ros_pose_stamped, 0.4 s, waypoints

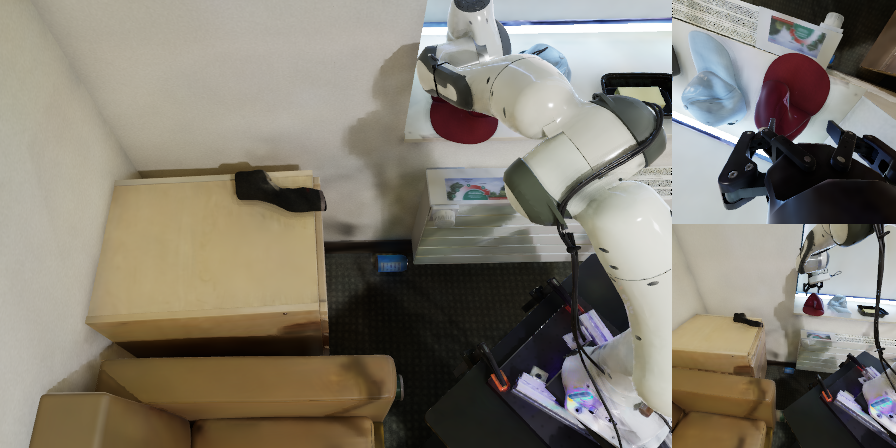R 694 -294 177, 8 -29 -95, 41 88 -23, 90. Camera 189 547 1196, 35 -29 -89, -64 -77 0
pose: {position: {x: 0.6945, y: -0.2940, z: 0.1770}, orientation: {x: 0.202, y: 0.967, z: -0.136, w: 0.070}}
gripper: {position: 0.0895}

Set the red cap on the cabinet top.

pose: {position: {x: 0.6826, y: -0.3220, z: 0.1787}, orientation: {x: 0.196, y: 0.964, z: -0.176, w: 0.039}}
gripper: {position: 0.0896}
